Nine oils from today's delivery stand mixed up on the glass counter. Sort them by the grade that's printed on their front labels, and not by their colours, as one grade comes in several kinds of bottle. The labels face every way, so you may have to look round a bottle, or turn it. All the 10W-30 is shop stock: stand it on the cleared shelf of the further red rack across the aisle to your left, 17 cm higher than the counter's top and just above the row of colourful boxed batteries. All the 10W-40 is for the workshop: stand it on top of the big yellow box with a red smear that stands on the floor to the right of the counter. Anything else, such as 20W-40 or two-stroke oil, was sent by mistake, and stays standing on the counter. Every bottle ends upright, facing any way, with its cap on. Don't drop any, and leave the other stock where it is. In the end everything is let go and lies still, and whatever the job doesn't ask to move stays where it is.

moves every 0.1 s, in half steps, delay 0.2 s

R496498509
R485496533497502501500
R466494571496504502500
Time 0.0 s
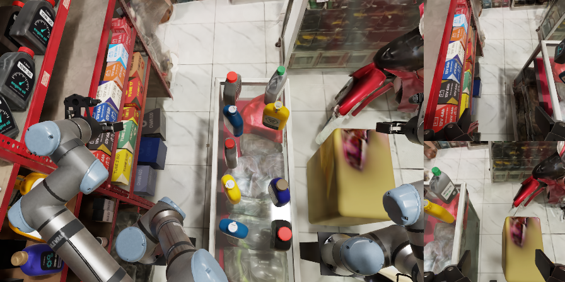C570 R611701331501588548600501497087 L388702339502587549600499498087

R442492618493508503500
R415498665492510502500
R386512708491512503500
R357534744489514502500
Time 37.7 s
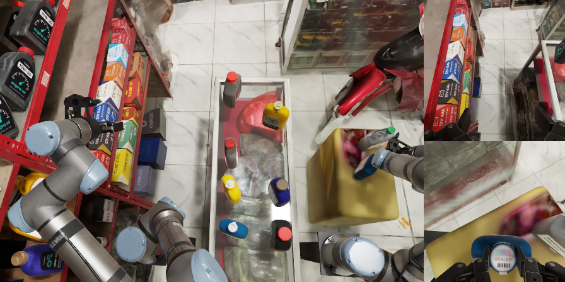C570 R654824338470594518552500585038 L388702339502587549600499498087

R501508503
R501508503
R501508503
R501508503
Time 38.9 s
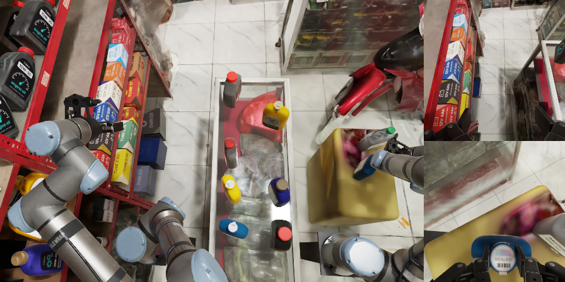C570 R654827338470594518552500585038 L388702339502587549600499498087

R500500500
hold
R501498498
R499496497
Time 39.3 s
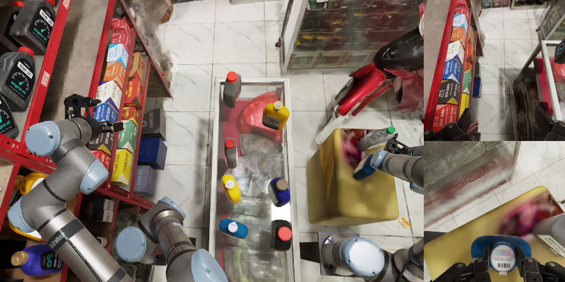C570 R654827338470594518552500585038 L388702339502587549600499498087

R499494497
R501494498
R500494500
R500496500
hold
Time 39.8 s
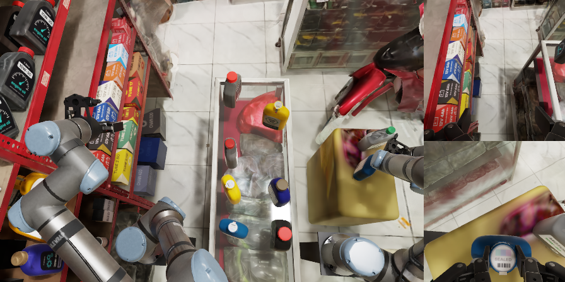C570 R654826338470594518552500585038 L388702339502587549600499498087

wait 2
R502498501500500500540
R502498501500500500540
R502498501500500500540
R502498501500500500540
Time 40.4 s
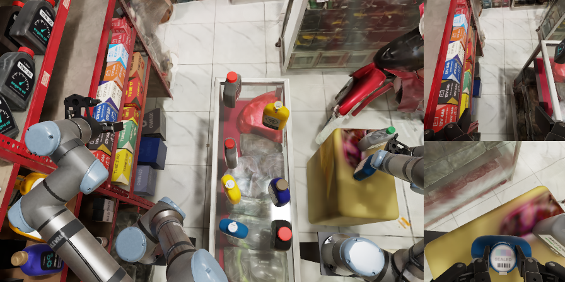C570 R654826338470594518552500585038 L388702339502587549600499498087

R503486499500500500540
R504474498500500500530
R507438493500500500514
R508404488500500500510
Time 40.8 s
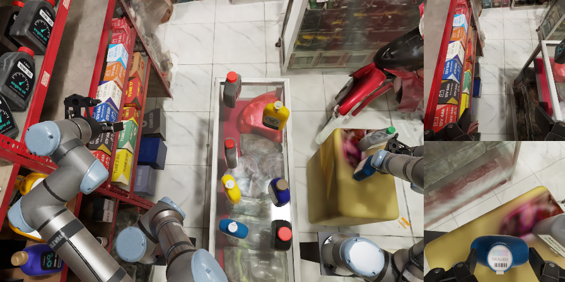C570 R654825338471594518552500585078 L388702339502587549600499498087

R478384475500500500508
R448372463
R413376451
R386384440
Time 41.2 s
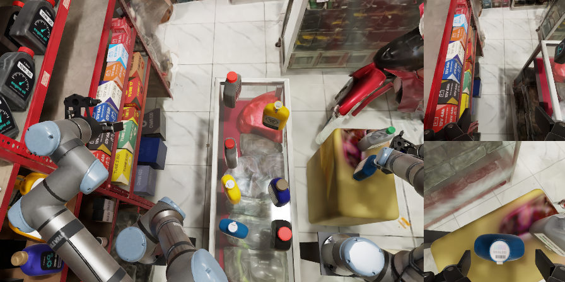C570 R654815337471594518552500585088 L388702339502587549600499498087

R369390436
R398420448
R393424447
R390424445
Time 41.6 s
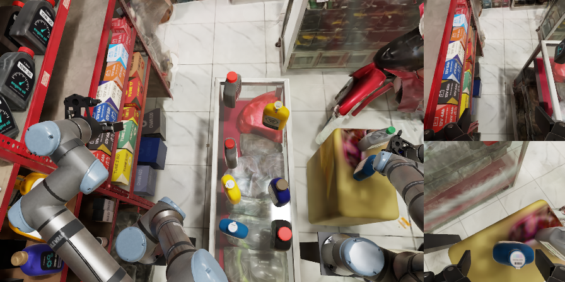C570 R640799330471594518552500585088 L388702339502587549600499498087

R378414442
R367408437
R362402433
R358402431
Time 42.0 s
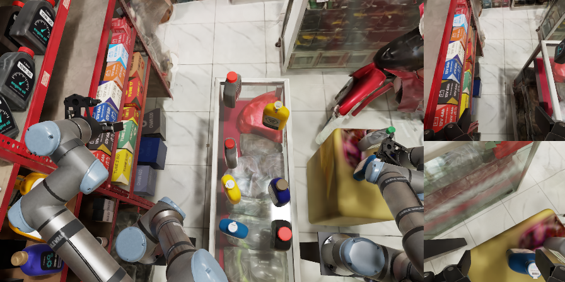C570 R628790325471594518552500585088 L388702339502587549600499498087

R393426447
R393426447
R390424445
R378416442
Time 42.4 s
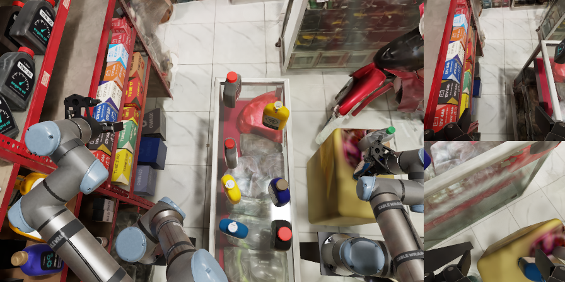C570 R611777317471594518552500585088 L388702339502587549600499498087

R368408438
R363404434
R364404433
R367402437
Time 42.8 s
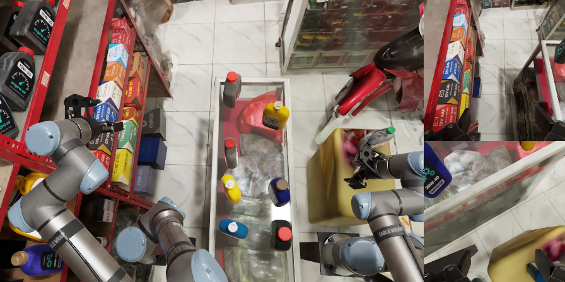C570 R598768312471594518552500585088 L388702339502587549600499498087

R387416446
R406430453
R438452467
R461470479
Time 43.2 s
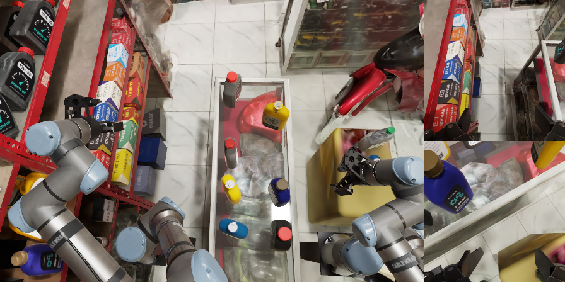C570 R581755304471594518552500585088 L388702339502587549600499498087

R479484488
R491494496
R496498499
hold
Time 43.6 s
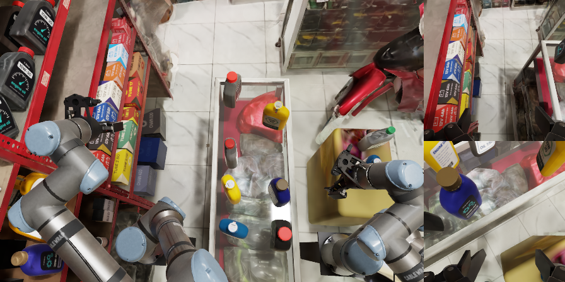C570 R576752301471594518552500585088 L388702339502587549600499498087

hold
R486500500500494500500
R446494497499476504500
R386488493496450509500
R318480481496418517500
